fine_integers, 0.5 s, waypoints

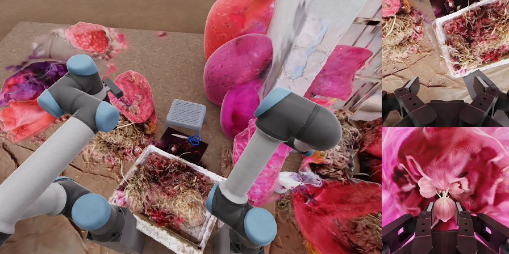R 521 -476 541, 1 -1 -100, -50 -87 0, 30. L 330 309 904, 2 1 -100, -67 -75 -2, 85. Camera -171 -45 1630, 57 2 -82, 8 -100 3
52126,-47640,54149,30314,-8107,145,3046,33000,30923,90366,-29193,11141,-200,8492

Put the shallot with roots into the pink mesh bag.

51993,-47703,54015,30308,-8132,101,733,32929,30795,90173,-29193,11141,-198,8100
